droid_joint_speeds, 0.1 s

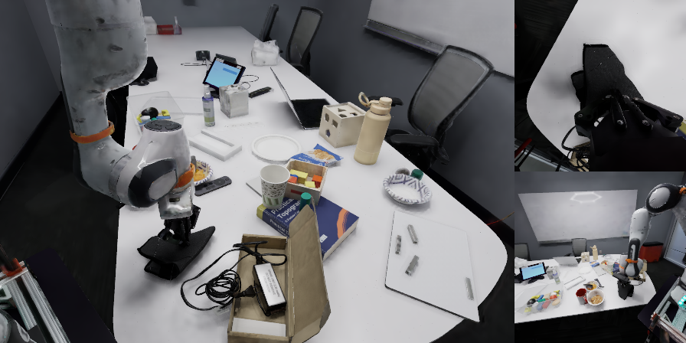R joints 17 31 2 -150 3 182 94, 374 126 36, -1 1 -100, 98 19 0, 9. Camera 125 -336 634, 61 53 -59, 67 -74 3

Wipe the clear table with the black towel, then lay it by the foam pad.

[0.09, 0.13, -0.08, 0.41, 0.02, -0.26, -0.02, 1.00]
